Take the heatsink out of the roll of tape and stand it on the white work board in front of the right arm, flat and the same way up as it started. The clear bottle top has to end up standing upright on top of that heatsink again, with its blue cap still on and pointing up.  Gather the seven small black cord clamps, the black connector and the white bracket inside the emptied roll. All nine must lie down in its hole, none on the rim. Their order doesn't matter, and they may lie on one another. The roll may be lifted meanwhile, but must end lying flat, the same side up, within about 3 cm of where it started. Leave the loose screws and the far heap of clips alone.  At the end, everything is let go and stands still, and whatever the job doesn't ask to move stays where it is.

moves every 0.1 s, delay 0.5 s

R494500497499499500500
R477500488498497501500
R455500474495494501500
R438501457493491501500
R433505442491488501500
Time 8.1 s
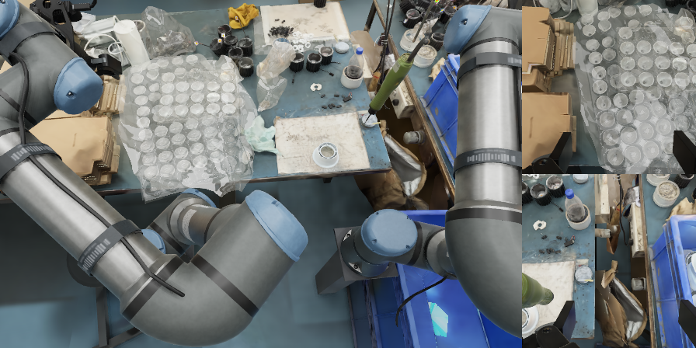C562 R625634409497588548600499509088 L402634384495587549599500510088

R438509431490487500500
R449514424490487498500
R463518423490487497500
R479521429491487496500
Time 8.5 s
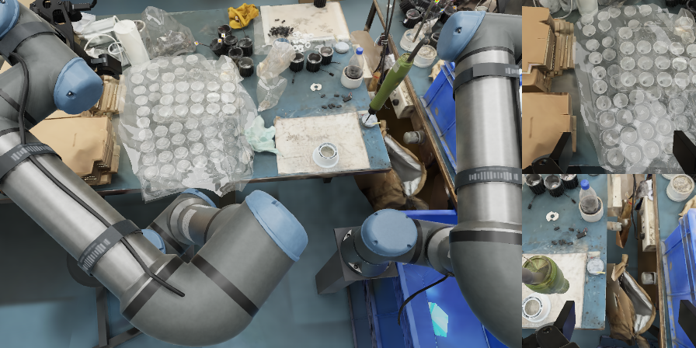C562 R612635401493590543599500515088 L402634384495587549599500510088

R492521441493489496500
R500518456495491496500
R502512473498495498500
R501505488
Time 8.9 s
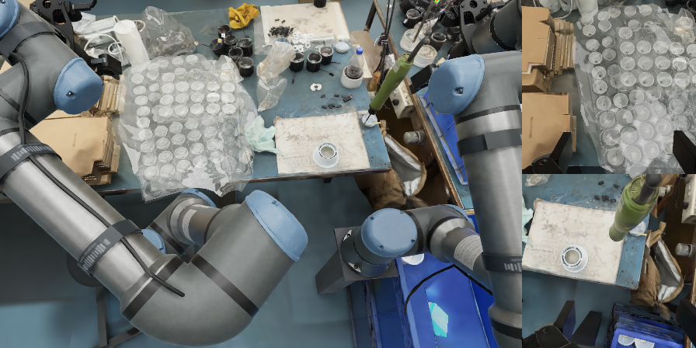C562 R593639377489594531596502529088 L402634384495587549599500510088

R501501497
hold
hold
hold
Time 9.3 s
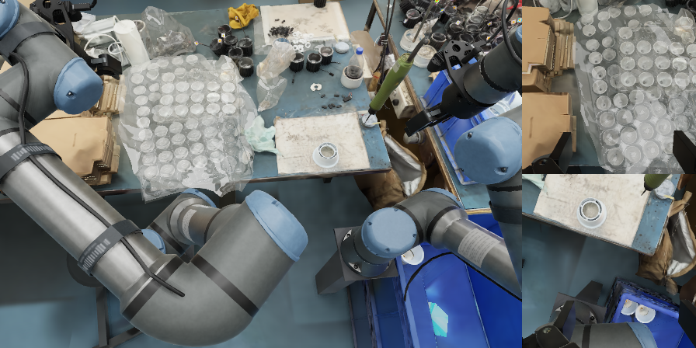C562 R590646355490597520590500543088 L402634384495587549599500510088

hold
R496499506
R486497521499500500500
R473496543
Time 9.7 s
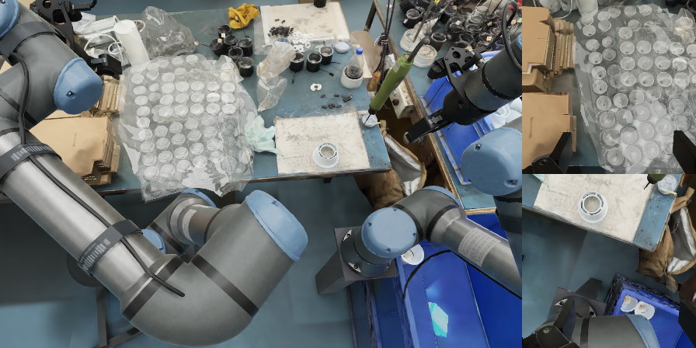C562 R591647355490597521590500543088 L402634384495587549599500510088

R459497563498500499500
R446503578
R436511586498500499500
R429521588
R427530584498500499500
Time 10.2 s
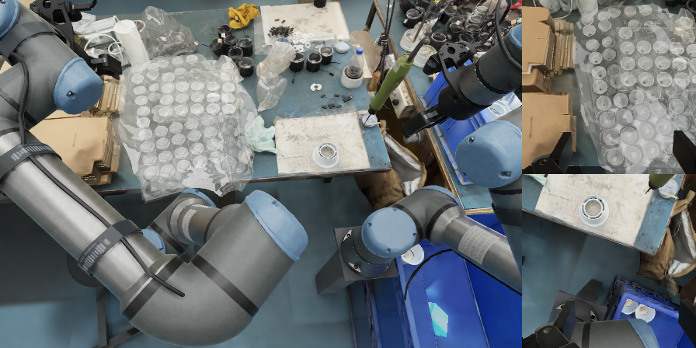C562 R588646359490597520590500543088 L402634384495587549599500510088

R430537574
R438539562498500499500
R452535546
R470523528
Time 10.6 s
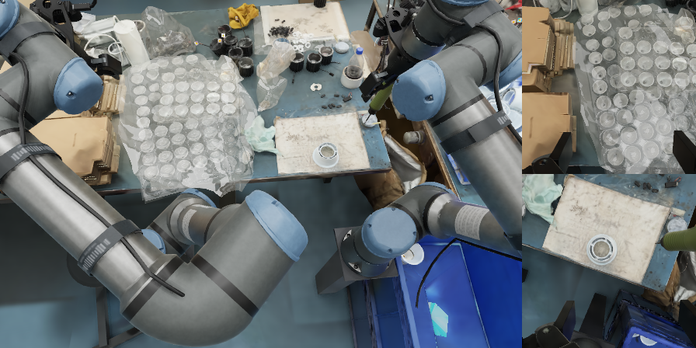C562 R567648388491598518590500543088 L402634384495587549599500510088

R487510512
R497501503
hold
hold
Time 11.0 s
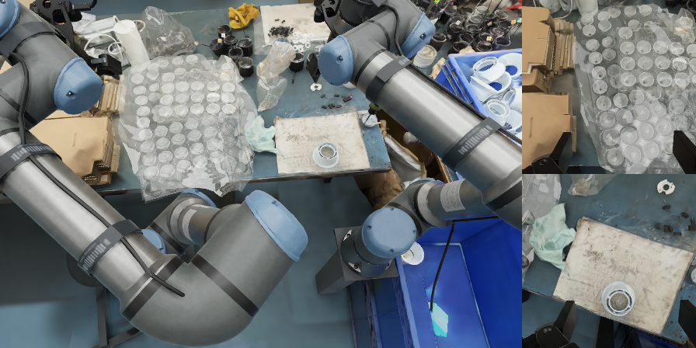C562 R542661413492598516590500543088 L402634384495587549599500510088

hold
R502499506
R506500521499500498500
R515502543497500497500
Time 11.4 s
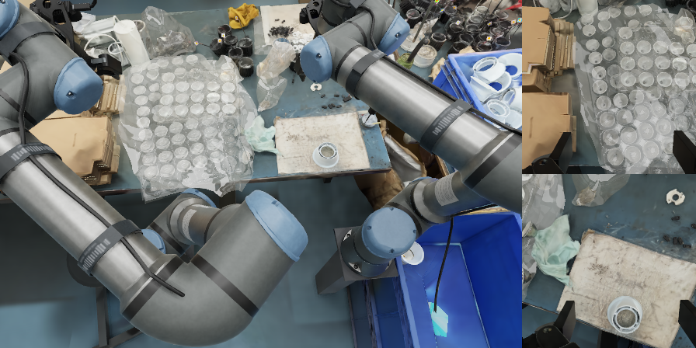C562 R536666418492598516590500543088 L402634384495587549599500510088

R526506564496500496500
R539513580495500496500
R552522590494500496500
R566531592493500497500
R577539587493500498500
R582544576494500499500
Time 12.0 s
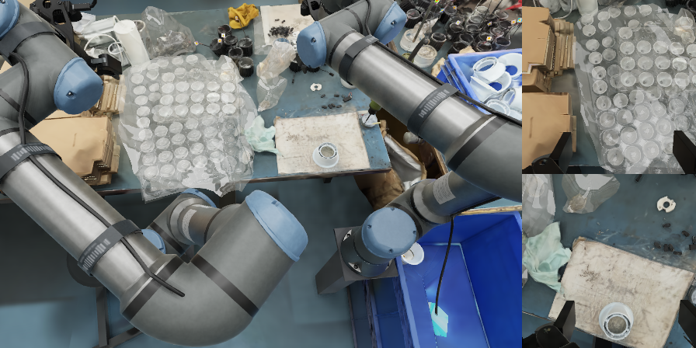C562 R539666429495599514590499543088 L402634384495587549599500510088

R578544561495500499500
R566538543496500500500
R543526525497500500500
R520512510
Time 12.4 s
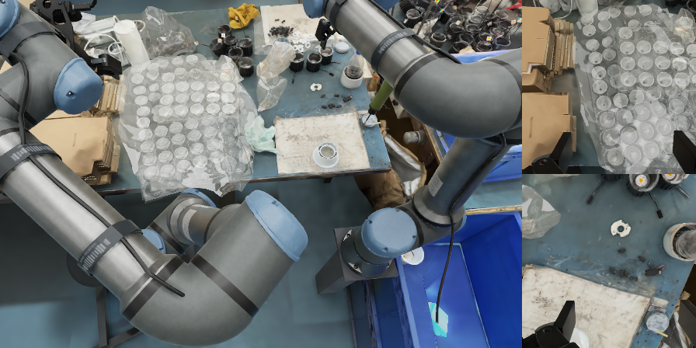C562 R559674461499600507590498543088 L402634384495587549599500510088

R504504502
hold
hold
hold
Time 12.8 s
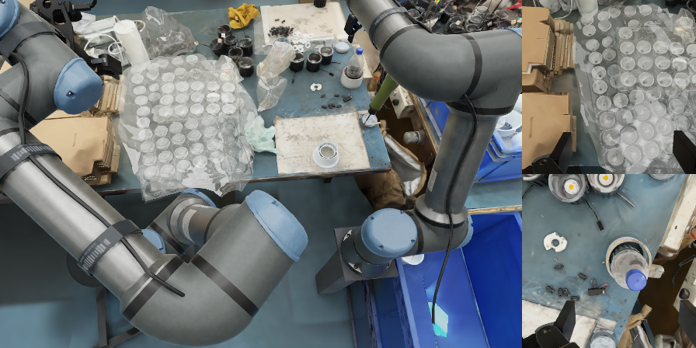C562 R585688483500600501590499543088 L402634384495587549599500510088

R499507500500500500461
R498513500500500500461
R497517500500500500462
R496516500499500500477
R497515500499500500486
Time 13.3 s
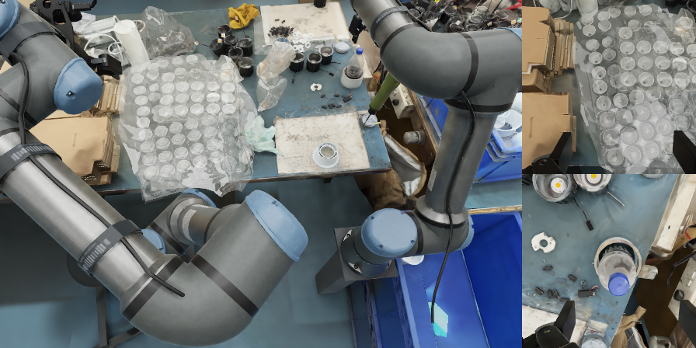C562 R588690485500600500590500543088 L402634384495587549599500510088

R499514500500500500494
R500513500500500500494
R500512500
R500510500
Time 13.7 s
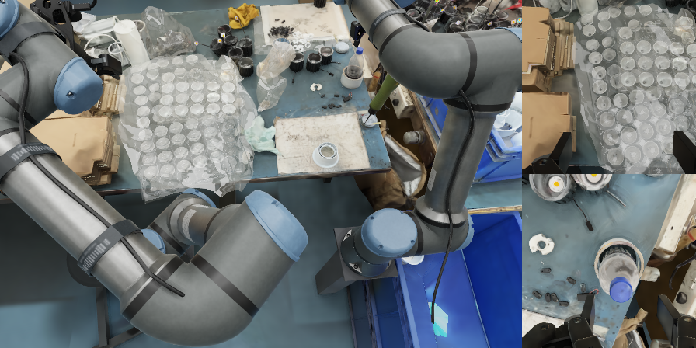C562 R587694485500600500590500543052 L402634384495587549599500510088

R500509500
R500508500
R500505500500500500478
R500503499500500500478
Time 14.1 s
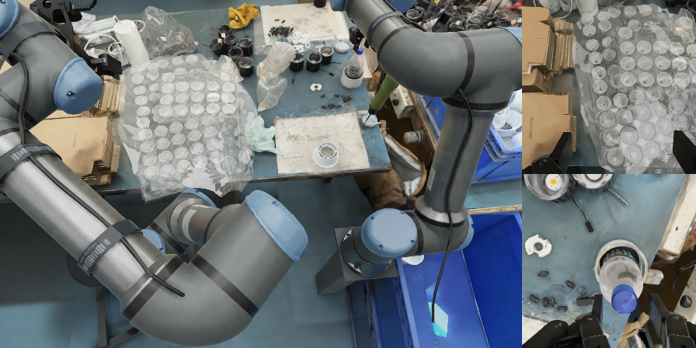C562 R587699485500600500590500543042 L402634384495587549599500510088

R500501499500500500479
R500500500500500500494
hold
hold
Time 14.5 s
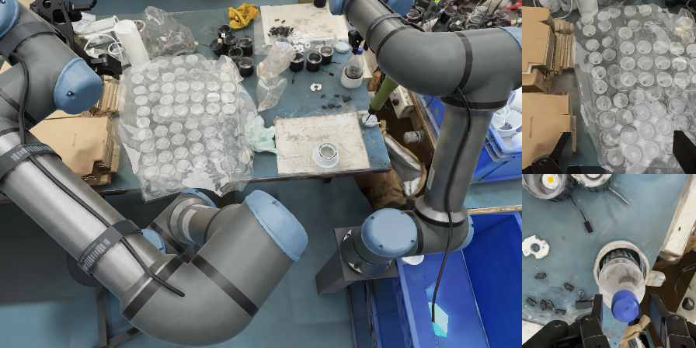C562 R587702485500600500590500543042 L402634384495587549599500510088

hold
hold
hold
hold
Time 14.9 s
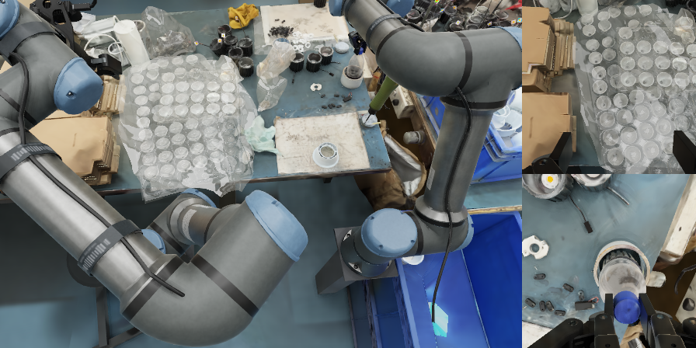C562 R587702485500600500590500543024 L402634384495587549599500510088

hold
R500494500
R500488500
R500483500
R500482500
R500487500
R500493500
R500497501
R499498500
R499498500
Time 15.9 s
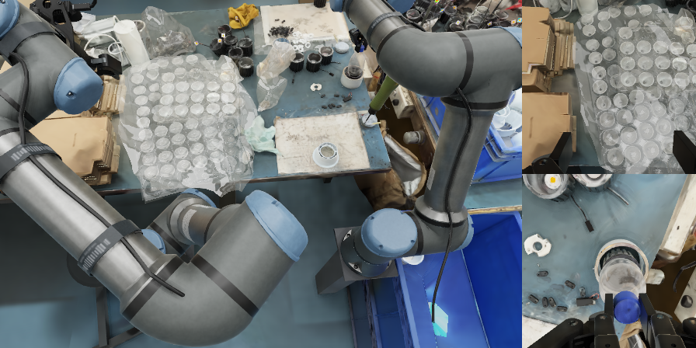C562 R587699485500600499590500543024 L402634384495587549599500510088

hold
hold
hold
R483503496
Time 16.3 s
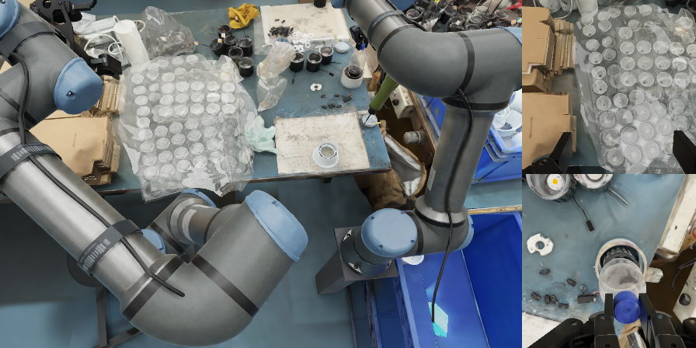C562 R587696485500600500590500543024 L402634384495587549599500510088

R442514482
R396526459
R374533438
R386532431
R424523446
R466511473
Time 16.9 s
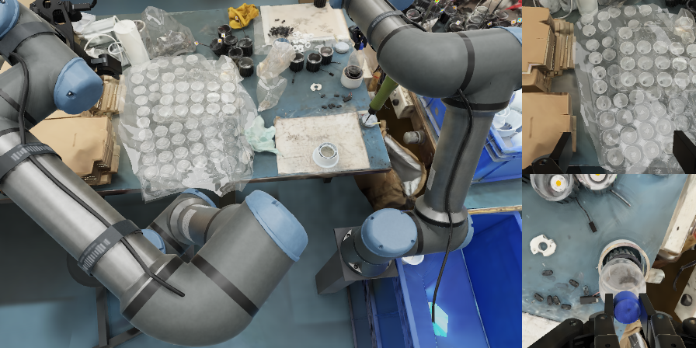C562 R583697484500600500590500543024 L402634384495587549599500510088

R493503493
hold
hold
hold
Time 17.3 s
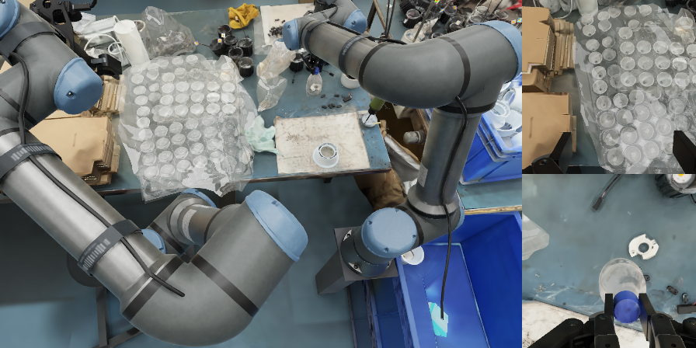C562 R542708462500600500590500543024 L402634384495587549599500510088

R501506500
R501510500
R500514500
R500513500
R500511500
R500508500
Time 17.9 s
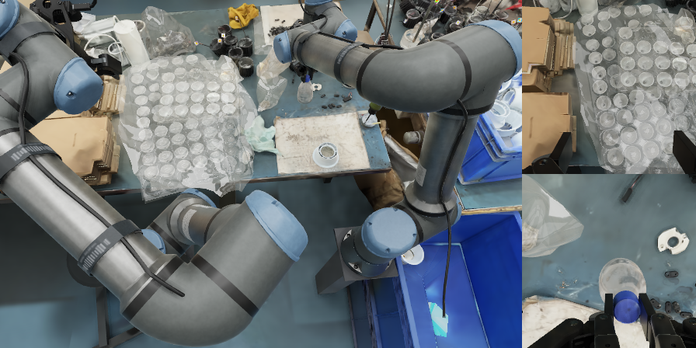C562 R537710458500600500590500543024 L402634384495587549599500510088

R500507500
R500506500
R501505500
R501503500500500500518
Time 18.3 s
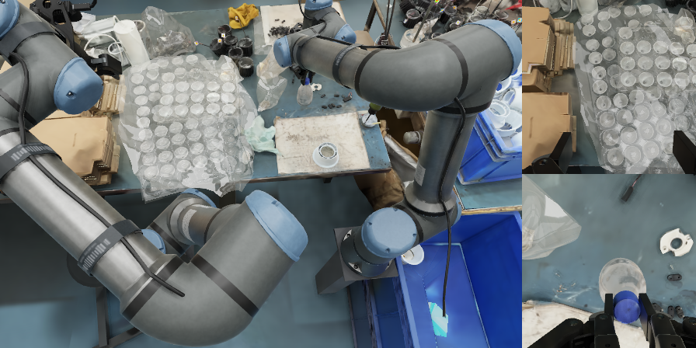C562 R537713458500600500590500543024 L402634384495587549599500510088

R501502499500500500518
R500502499500500500518
R500501500500500500507
hold
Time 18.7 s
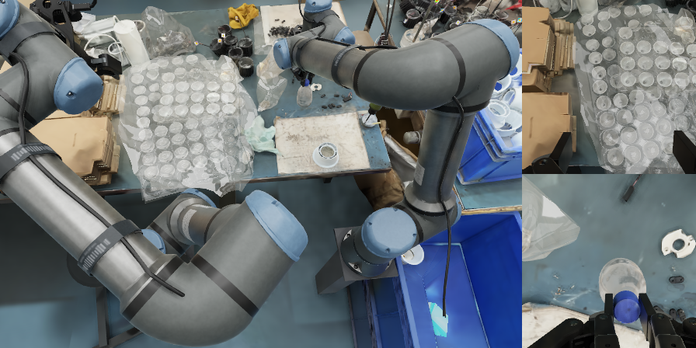C562 R537715458500600500590500543024 L402634384495587549599500510088

hold
hold
hold
hold
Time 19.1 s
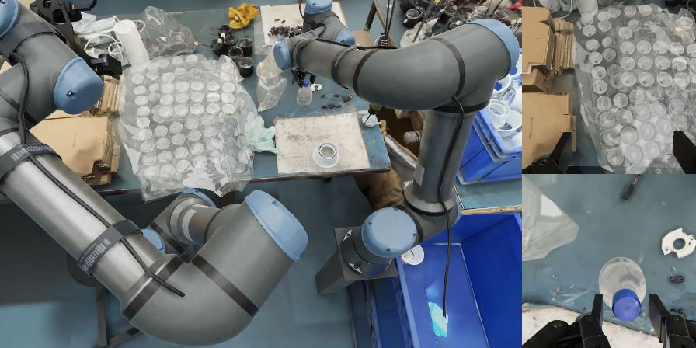C562 R537716458500600500590500543042 L402634384495587549599500510088

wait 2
R500494500500500500532
R500488500500500500532
R500483499500500500531
R500482500500500500519
R500484500500500500507
R500490500
R500496499
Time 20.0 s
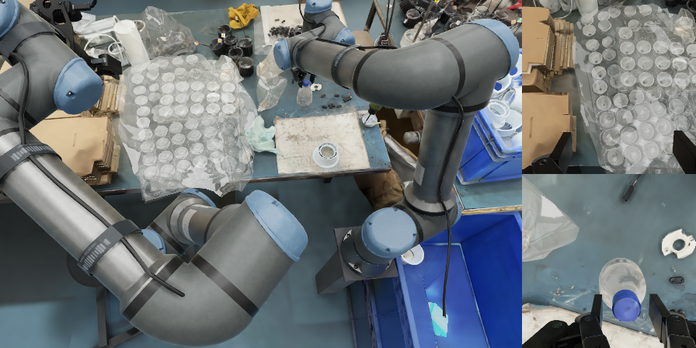C562 R537715458500600500590500543049 L402634384495587549599500510088

hold
hold
hold
hold
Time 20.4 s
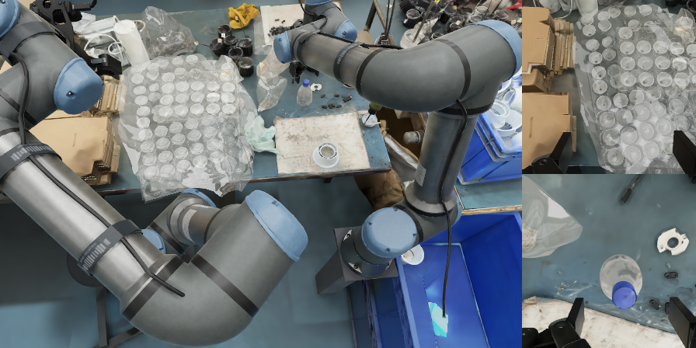C562 R537710458500600500590500543074 L402634384495587549599500510088

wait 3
R513502510
R546508534
R591518559
R623526567
R628528557
R595522535
R547513515
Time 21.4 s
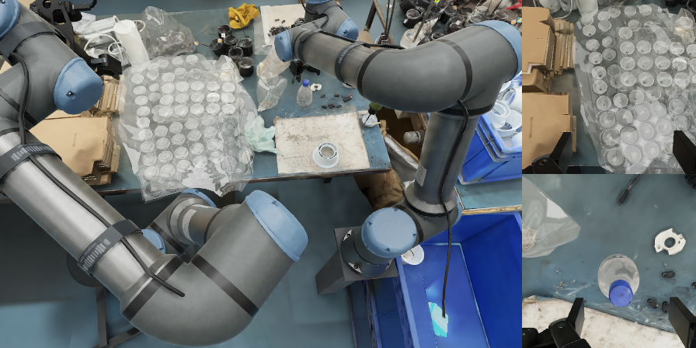C562 R540709460500600500590500543074 L402634384495587549599500510088

R512505503
hold
hold
hold
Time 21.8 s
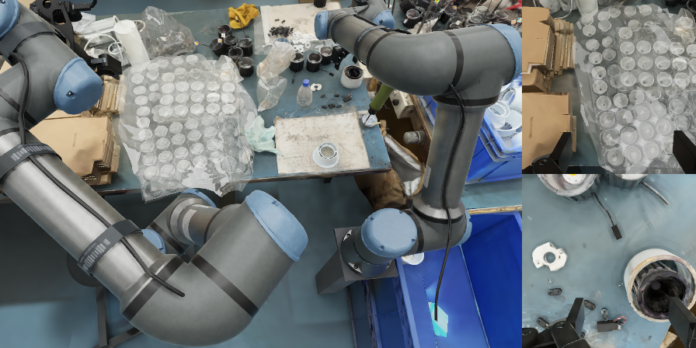C562 R581717483500600501590500543074 L402634384495587549599500510088

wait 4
R500503499500493500500
R500505499500485500500
R500508498500480500500
R500508498500480500500
R500508498500480500500
R500508499500479500500
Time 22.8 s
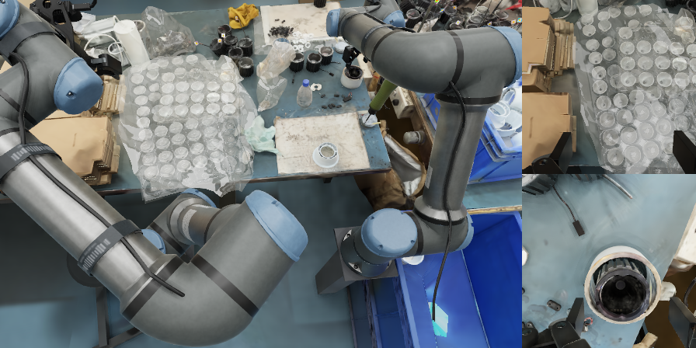C562 R588719485500600500590500544074 L402634384495587549599500510088

R500508499500479500500
R500509498500480500500
R500512498500488500500
R500515499500495500500
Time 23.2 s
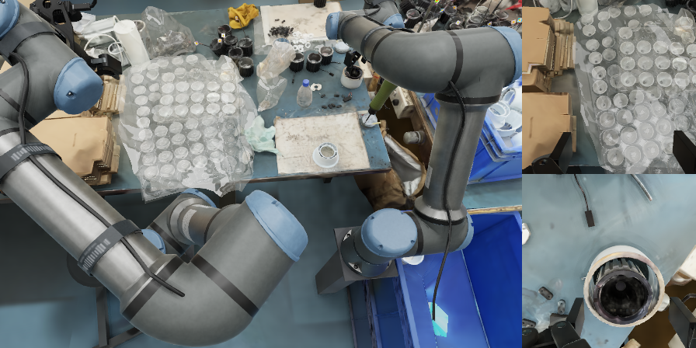C562 R588722484500600500577500563074 L402634384495587549599500510088

R500511500
R500505500
hold
R500500500500500500479
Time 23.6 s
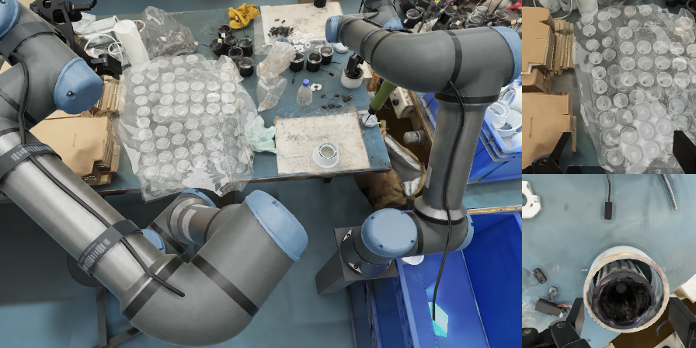C562 R588725484500600500559500581074 L402634384495587549599500510088

R500500500500500500479
R500500500500500500480
R500500500500500500494
R500500500500500500494
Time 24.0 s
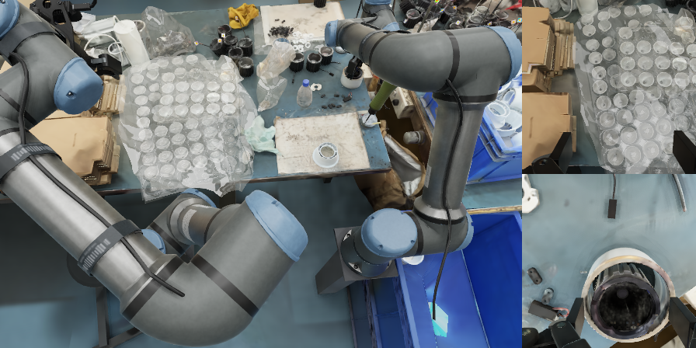C562 R588728484500600500557500582074 L402634384495587549599500510088

R500500500500500500494
hold
hold
hold
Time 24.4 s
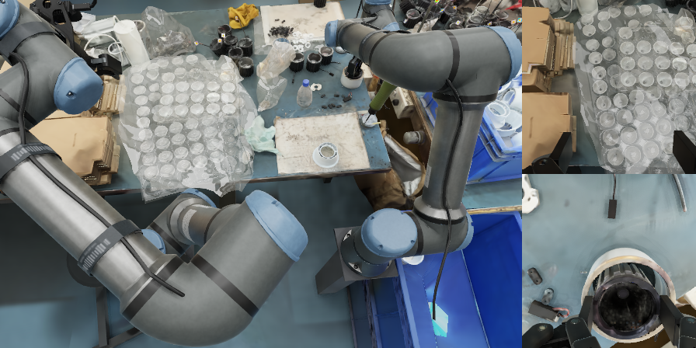C562 R588728484500600500557500582059 L402634384495587549599500510088

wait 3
R500494500
R500488500
R500482500
R500480501
R500480501
R500487501
R500486501
R500485501
R500480501
R500480501
